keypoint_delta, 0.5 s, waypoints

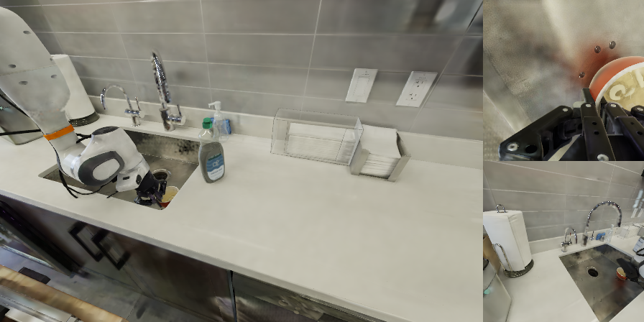R -334 607 515, 18 98 3, 63 -13 76, 7. Camera 482, -1 61 79, 100 2 0

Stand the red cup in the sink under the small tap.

R497460495506499507498501497
